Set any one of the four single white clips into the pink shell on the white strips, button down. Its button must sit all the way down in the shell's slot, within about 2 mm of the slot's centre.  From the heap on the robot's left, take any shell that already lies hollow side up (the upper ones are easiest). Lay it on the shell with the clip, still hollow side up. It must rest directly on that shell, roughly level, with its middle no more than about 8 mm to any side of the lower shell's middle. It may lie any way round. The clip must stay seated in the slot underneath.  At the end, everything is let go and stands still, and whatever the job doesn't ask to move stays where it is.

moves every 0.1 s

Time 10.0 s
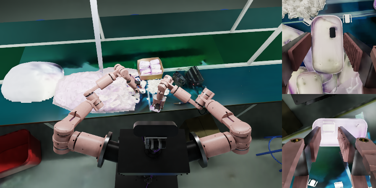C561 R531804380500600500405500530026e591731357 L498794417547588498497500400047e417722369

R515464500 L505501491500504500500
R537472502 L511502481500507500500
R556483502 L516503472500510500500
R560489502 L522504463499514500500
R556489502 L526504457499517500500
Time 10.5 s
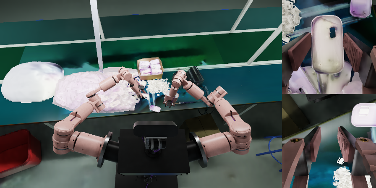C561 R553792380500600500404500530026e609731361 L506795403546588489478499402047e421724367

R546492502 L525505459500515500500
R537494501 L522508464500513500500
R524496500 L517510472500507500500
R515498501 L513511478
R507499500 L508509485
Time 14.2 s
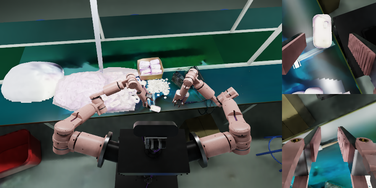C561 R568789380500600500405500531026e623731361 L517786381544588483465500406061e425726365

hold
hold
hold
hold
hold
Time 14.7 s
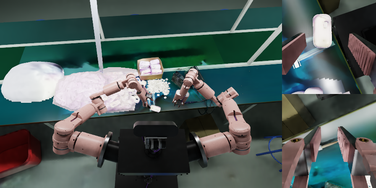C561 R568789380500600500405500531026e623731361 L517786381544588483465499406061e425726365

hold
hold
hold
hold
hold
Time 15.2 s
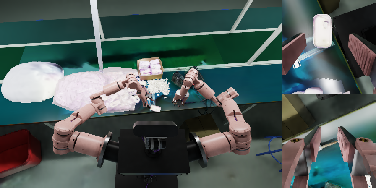C561 R568789380500600500405500531026e623731361 L517786381544588483465499406061e425726365

done
